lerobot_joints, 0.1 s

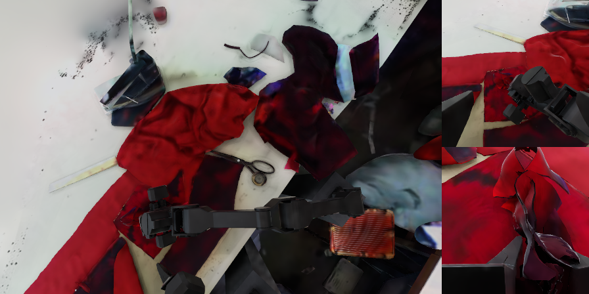R joints 47 151 130 -26 0 -9, 455 252 34, 47 49 -73, 80 -60 11, 12. L joints 6 83 115 -78 5 5, 330 251 385, 70 0 -72, -1 -100 0, 86. Camera 354 12 836, 10 -11 -99, -74 -67 0
{"right_j1.pos": 46.7, "right_j2.pos": 150.8, "right_j3.pos": 129.6, "right_j4.pos": -25.9, "right_j5.pos": -0.1, "right_j6.pos": -8.7, "right_grip.pos": 14, "left_j1.pos": 6.2, "left_j2.pos": 83.4, "left_j3.pos": 115.5, "left_j4.pos": -78.2, "left_j5.pos": 4.6, "left_j6.pos": 4.8, "left_grip.pos": 100}

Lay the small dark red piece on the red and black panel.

{"right_j1.pos": 46.6, "right_j2.pos": 151.8, "right_j3.pos": 130.4, "right_j4.pos": -26.0, "right_j5.pos": -0.4, "right_j6.pos": -8.9, "right_grip.pos": 0, "left_j1.pos": 6.2, "left_j2.pos": 83.4, "left_j3.pos": 115.5, "left_j4.pos": -78.2, "left_j5.pos": 4.6, "left_j6.pos": 4.8, "left_grip.pos": 100}
